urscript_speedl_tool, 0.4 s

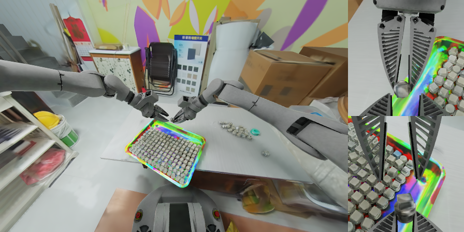R 7 491 513, -58 79 21, 0 -26 97, 19. L -47 449 495, 66 73 20, 6 22 -97, 34. Base. Camera 646, 0 66 75, 100 0 0

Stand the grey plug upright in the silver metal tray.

speedl(in_tool([0.000, 0.000, 0.000, 0.00, 0.00, 0.00]), a=5) # right
rq_move(228) # right
speedl(in_tool([0.002, -0.011, 0.016, 0.04, 0.00, -0.12]), a=5) # left
rq_move(183) # left
set_base([0.000, 0.000, 0.000])
